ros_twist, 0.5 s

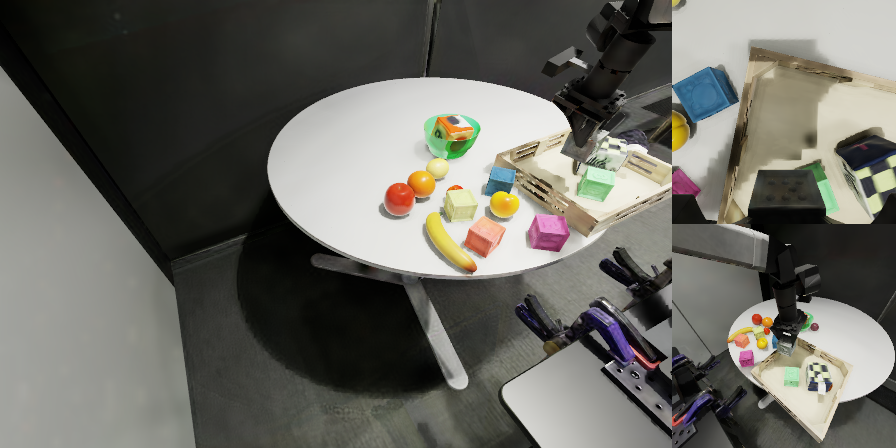R 399 -199 154, 20 1 -98, 23 -97 4, 45. Camera 37 514 559, 67 -23 -71, -40 -91 -8

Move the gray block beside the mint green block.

twist: {linear: {x: -0.007, y: -0.010, z: -0.159}, angular: {x: 0.06, y: 0.14, z: -0.01}}
gripper: {position: 0.000}
